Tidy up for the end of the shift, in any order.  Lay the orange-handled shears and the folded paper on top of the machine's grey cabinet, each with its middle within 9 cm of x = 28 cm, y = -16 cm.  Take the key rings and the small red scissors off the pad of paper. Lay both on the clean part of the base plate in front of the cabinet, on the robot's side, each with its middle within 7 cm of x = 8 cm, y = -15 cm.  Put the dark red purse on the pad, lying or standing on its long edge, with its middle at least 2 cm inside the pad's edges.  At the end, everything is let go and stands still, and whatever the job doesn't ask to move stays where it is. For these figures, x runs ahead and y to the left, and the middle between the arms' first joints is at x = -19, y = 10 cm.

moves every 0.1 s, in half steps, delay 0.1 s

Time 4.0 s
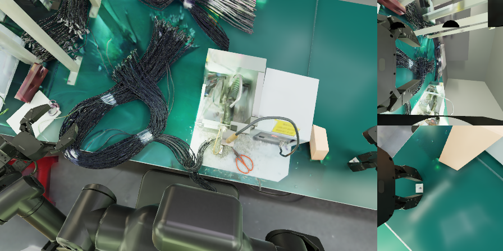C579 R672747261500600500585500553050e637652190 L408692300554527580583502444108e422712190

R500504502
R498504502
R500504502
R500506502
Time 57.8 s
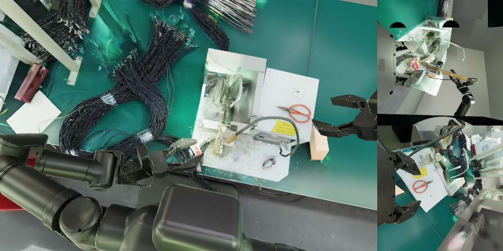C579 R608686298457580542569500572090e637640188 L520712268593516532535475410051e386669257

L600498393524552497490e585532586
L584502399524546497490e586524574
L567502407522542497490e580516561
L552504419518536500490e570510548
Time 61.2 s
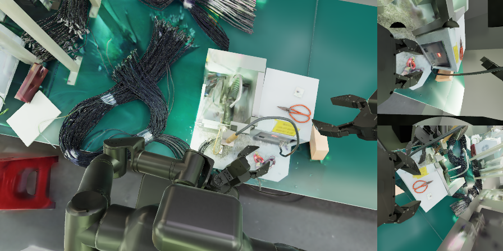C579 R608686298457580542569500572090e637640188 L577734267576548544553493415063e442712259

L489482475509518493500
L484472470515524490500
L477470461519528488500
L474464453518532486500
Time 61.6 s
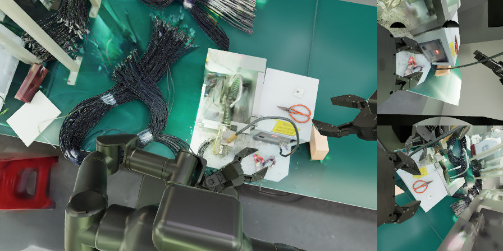C579 R608686298457580542569500572090e637640188 L575730262584540537541498409066e435709262

L470462449516534484500
L466458452516534484500
L457454447512532482500
L449448444506532481500
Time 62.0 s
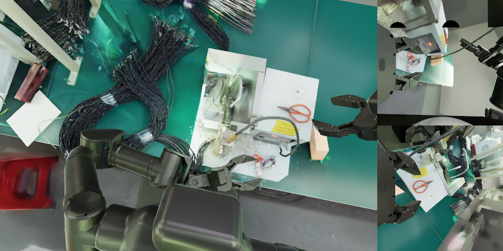C579 R608686298457580542569500572090e637640188 L569722252595525520519506402066e423703265

L440448451488526483500
L433446464474516485500
L435452476466508488500
L439460481463506491500
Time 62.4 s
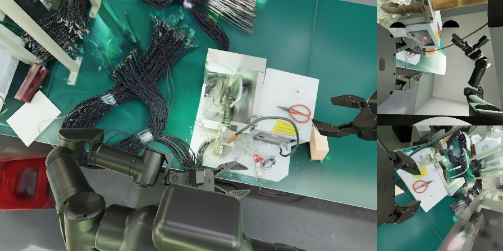C579 R608686298457580542569500572090e637640188 L557711244599514503504494400066e409695264

L439456477468512488500
L436450472475520481500
L462472483486512488500
L488496498
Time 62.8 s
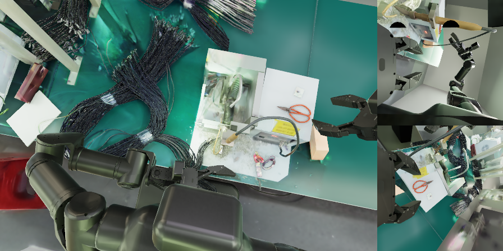C579 R608686298457580542569500572090e637640188 L545702239600504491492474404066e398689259

hold
hold
L495504509498498502500e494494499
L481514529497494506500e481482492
L463526555494488513500e462464483
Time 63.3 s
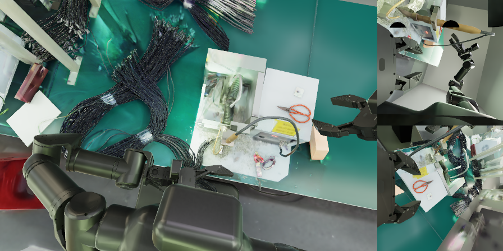C579 R608686298457580542569500572090e637640188 L543703240600504492493472404066e395687258

L442532582490482517500e446444472
L422536598486478520500e437428463
L401536609487474522500e434412454
L385530613487470524500e437396445
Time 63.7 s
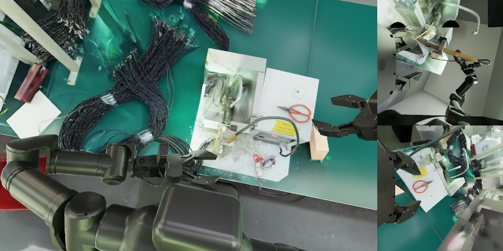C579 R608686298457580542569500572090e637640188 L530710257598517504510464407066e385675252

L373520613487468526500e444386438
L368508605489466524500e455380433
L367496597493468521500e469380431
L371488583492470519500e484382434
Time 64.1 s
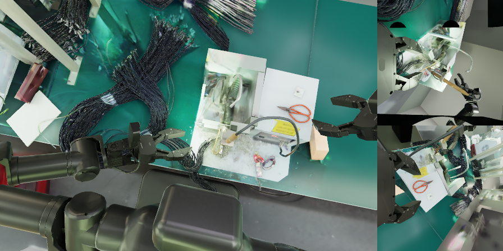C579 R608686298457580542569500572090e637640188 L503714280590535524538459417066e375653239

L380478571494470519500e496388436
L396474555496474517500e505400443
L416474541498480512500e510418452
L439478528499486508500e512440464
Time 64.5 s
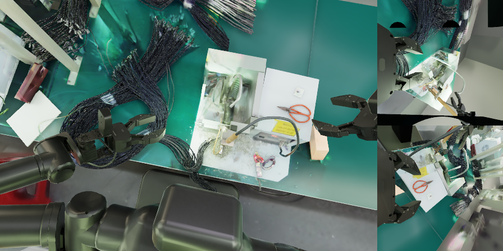C579 R608686298457580542569500572090e637640188 L480711293578547540559462429066e374632227

L466484514501492506500e509464479
L488492503e503486492
hold
hold
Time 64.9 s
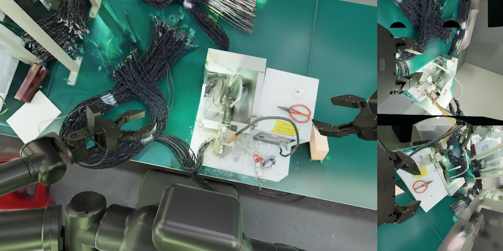C579 R608686298457580542569500572090e637640188 L473709296575550544564464432066e375625223

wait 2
L500498502e500502500
L493498509504502501500e498504496
L482498518508504503500e497508492
L469500530513504506500e496512486
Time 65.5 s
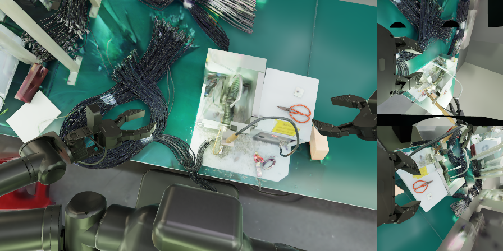C579 R608686298457580542569500572090e637640188 L472708297575550544564466431066e375625222

L460500537515504508500e496518482
L449500545517504510500e493522479
L438500552520504514500e493526477
L427500559520504516500e493530477
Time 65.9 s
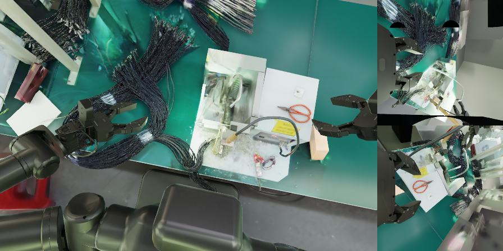C579 R608686298457580542569500572090e637640188 L464709304573550547563478425066e374629219

L417500563522502515500e493536477
L405500566521502520500e493540477
L394504568519500522500e495544478
L384500571519498522500e496550482
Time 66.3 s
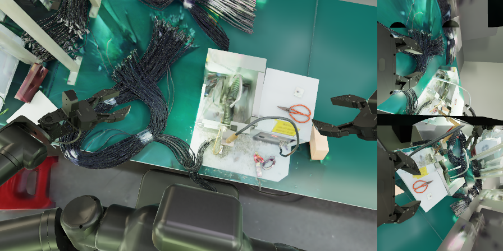C579 R608686298457580542569500572090e637640188 L447709316568552551562497421066e373636214

L373504568515494520500e496552486
L365504567511492521500e497554492
L361506562509490521500e500556498
L358506558506488519500e500558502
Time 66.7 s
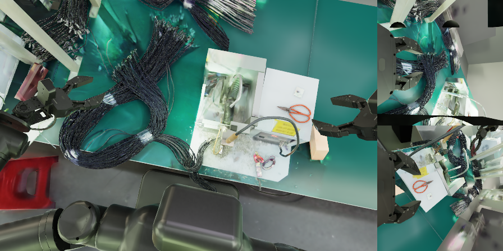C579 R608686298457580542569500572090e637640188 L421711328558558558563514423066e372646212

L355508550502486518500e501558508
L354510544500482516500e504556514
L359510536498480512500e504554520
L366512527493480509500e505550526
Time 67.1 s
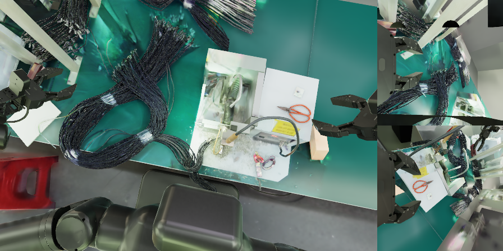C579 R608686298457580542569500572090e637640188 L392714336543565563567523430066e373657213

L374512522493480505500e506546532
L383514515490480501500e508542535
L392518507488478499500e509538537
L404514504490478497500e509532537
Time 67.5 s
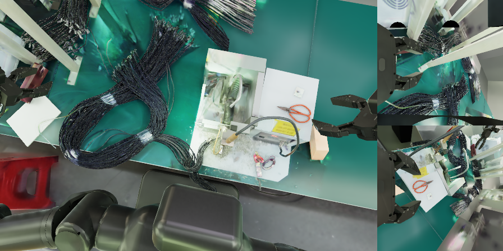C579 R608686298457580542569500572090e637640188 L366719339532571562575521438066e374666219

L417514500489480493500e509526537
L429516495489482491500e509522539
L441514493489484491500e509516537
L451512492489484491500e508512533
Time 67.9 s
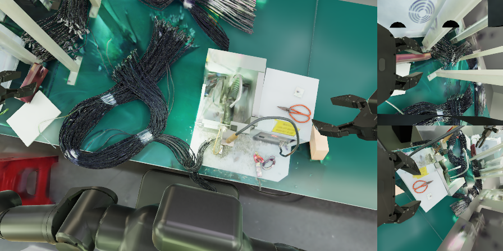C579 R608686298457580542569500572090e637640188 L350723337526576559584513447066e376671226

L461510495491486491500e506508532
L469508494493488491500e505506528
L475506493493490491500e505504524
L483504494495492493500e504502520
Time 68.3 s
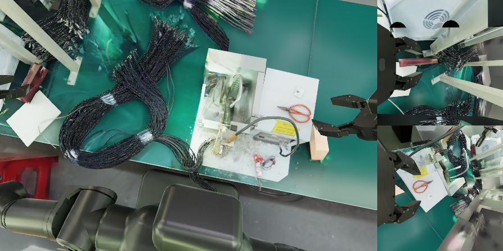C579 R608686298457580542569500572090e637640188 L342725335526579556589504454066e377673231

L490502497497494494500e504502514
L494502499e501500510
Le501500506
hold
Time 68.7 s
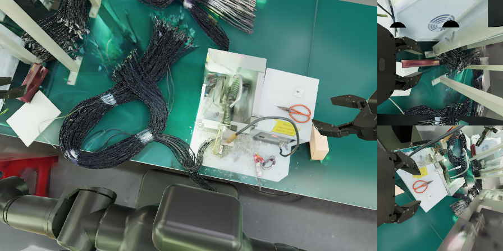C579 R608686298457580542569500572090e637640188 L340726334526579556590500457066e378673234

hold
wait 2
L502524504498498500500e503506506
L505568511498496500500e510518513
L510580513e512522517
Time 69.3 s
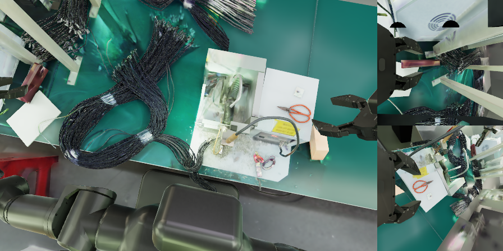C579 R608686298457580542569500572090e637640188 L340729335525579556591501458066e378674235

L508550503e507514509
L502510504
L499498504
hold
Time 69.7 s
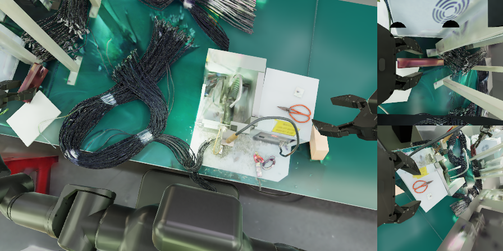C579 R608686298457580542569500572090e637640188 L342738336526579555591500458066e379676237

hold
hold
L500498500502498500460
L500498500500498500460
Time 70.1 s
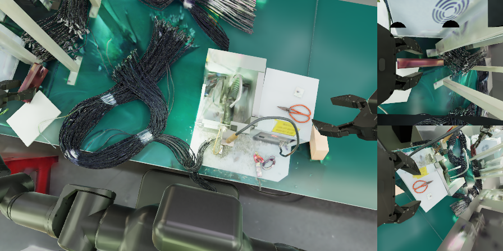C579 R608686298457580542569500572090e637640188 L341737336525579555591500459062e379676237

L500502498500500500460
L500502500500500500461
L500500500500500500472
L500500500500500500475
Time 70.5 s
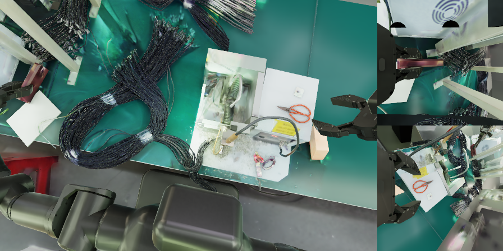C579 R608686298457580542569500572090e637640188 L341737336525579556591500459026e379676236

L500500500500500500477
L500500500500500500478
L500500500500500500478
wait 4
L501482488
L499462478
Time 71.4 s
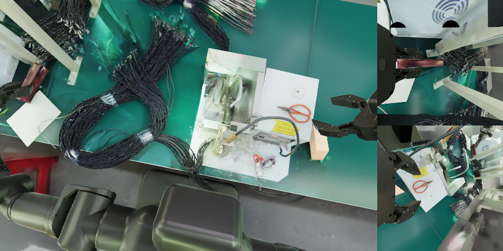C579 R608686298457580542569500572090e637640188 L341737336525579556591500459023e379676236

L496448454500510500490
L496446434502518500490
L493450424502518502490
L492452422500516502490
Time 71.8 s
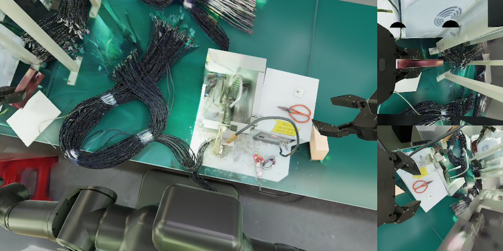C579 R608686298457580542569500572090e637640188 L341728326530579553588499452023e378675228

L495458440502514500490
L494466454502510500490
L497482476
L499492492
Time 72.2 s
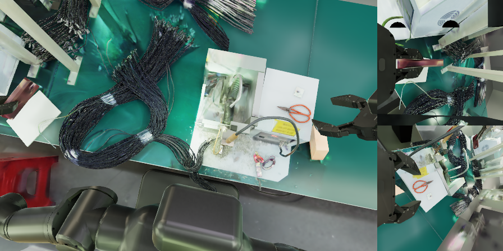C579 R608686298457580542569500572090e637640188 L340721314534579551583499445023e377675222

hold
hold
L496528482e505512491
L496586448e515534472
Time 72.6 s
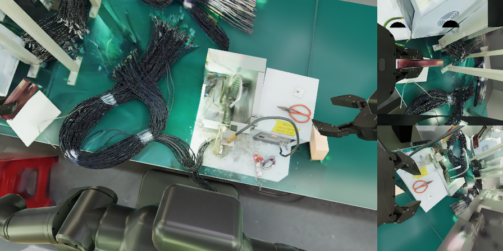C579 R608686298457580542569500572090e637640188 L340721314534579551583500444023e377676220

L496606436e520542465
L501564462e512522480
L501512496
hold
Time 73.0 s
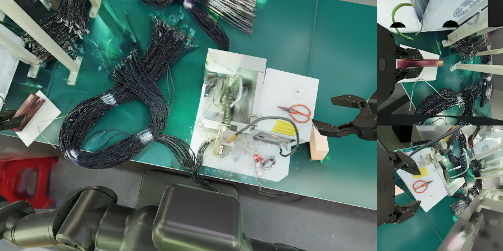C579 R608686298457580542569500572090e637640188 L340736305534579551583499445023e380681216

hold
hold
L500496502500502500540
L500494500500502500540
L500486500500500500535
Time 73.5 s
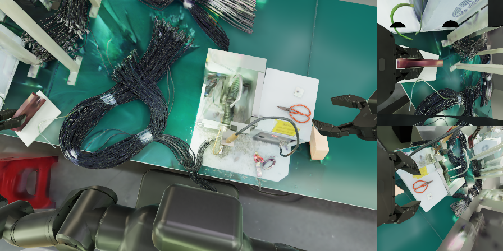C579 R608686298457580542569500572090e637640188 L340735305534579550583500444036e380680216

L500480498500500500517
L495454491500500500506
L490432481
L478416470
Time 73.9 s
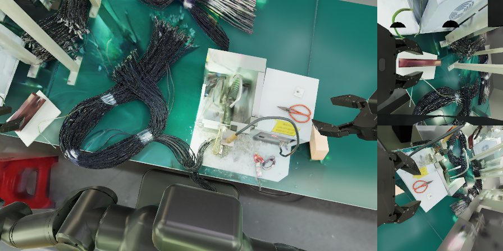C579 R608686298457580542569500572090e637640188 L340729304535579550583499444062e379679215

L471412461
L479446474e490468483
L491482493e493480489
L497504494
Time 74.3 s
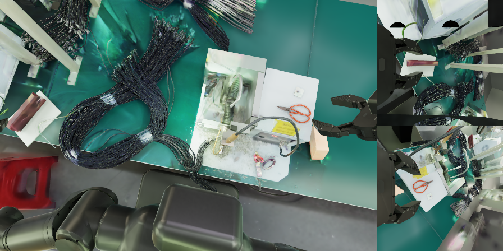C579 R608686298457580542569500572090e637640188 L336715299535579551583500444062e377674212

hold
hold
hold
hold
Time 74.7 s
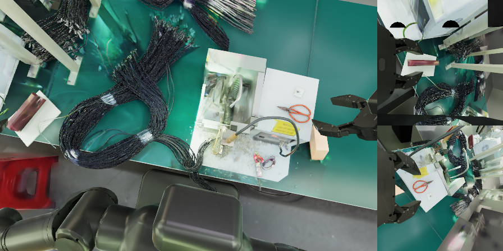C579 R608686298457580542569500572090e637640188 L336716299535579550583500444062e377673211

hold
hold
hold
hold
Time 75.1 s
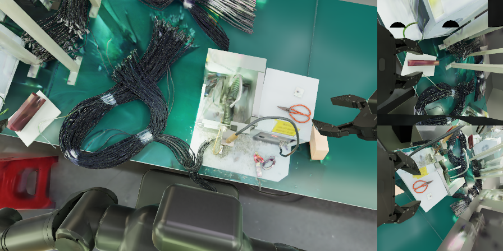C579 R608686298457580542569500572090e637640188 L336716299535579550583500444062e377673211

hold
hold
hold
hold
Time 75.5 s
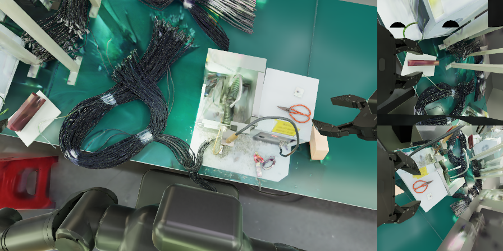C579 R608686298457580542569500572090e637640188 L336716299535579550583500444062e377673211

hold
hold
hold
hold
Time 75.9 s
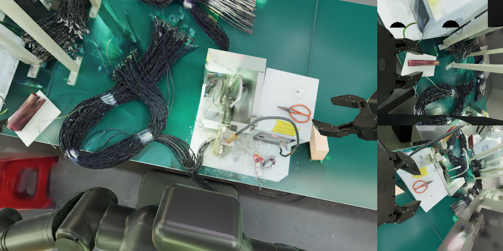C579 R608686298457580542569500572090e637640188 L336716299535579550583500444062e377673211

done
